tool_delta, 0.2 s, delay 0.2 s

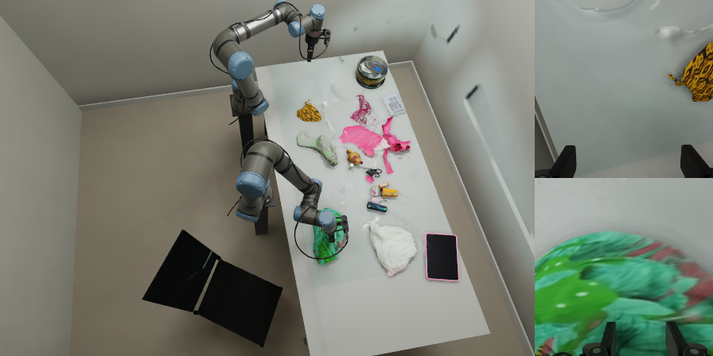R 338 1808 455, 26 97 2, 7 0 -100, 44. L 240 1568 1430, -1 100 0, -11 0 -99, 88. Camera 1866, 0 92 39, 100 0 0

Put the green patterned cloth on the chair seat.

R497499504500500500501 L500500500
